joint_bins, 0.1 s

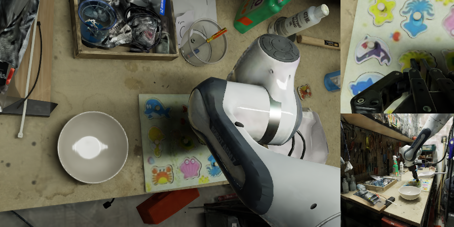R joints -14 27 -10 -108 -18 122 -23, 498 -291 28, -33 -23 -91, -21 96 -16, 11. Camera 444 203 715, 13 -48 -87, -6 -88 48

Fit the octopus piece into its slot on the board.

129 128 128 128 128 128 129 0
